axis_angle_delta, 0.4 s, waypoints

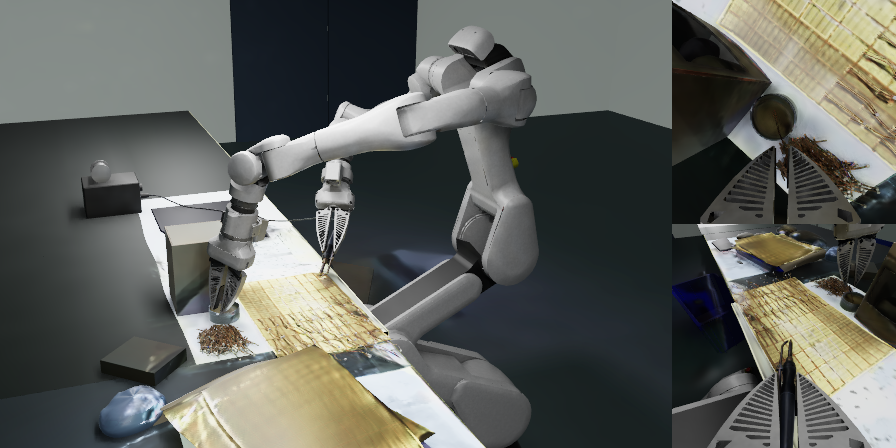R 352 -56 80, 34 63 -70, 88 -47 0, 21. L 677 132 57, 23 -13 -97, -64 73 -25, 15. Camera 975 1683 816, -32 -88 -34, -94 35 0

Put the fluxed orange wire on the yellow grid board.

right gripper: 0.0
left position: 0.5 0.2 -1.3; rotation: 0.70 -0.32 -0.64 1.2; gripper: 1.7
